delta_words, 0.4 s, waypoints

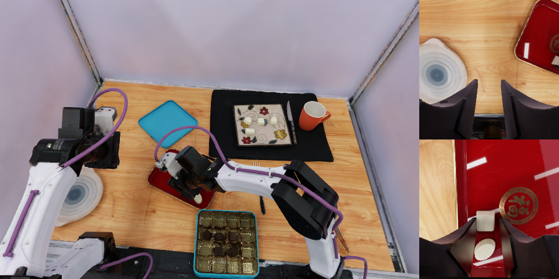R -60 824 356, -52 82 23, 41 0 91, 35. L -267 654 372, 5 81 58, 100 0 -8, 34. Camera 847, 2 83 56, 100 -3 0

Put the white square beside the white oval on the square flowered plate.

R left 1 up 2 away 1 tipaway 0 close 21 L right 0 tipaway 0 close 1
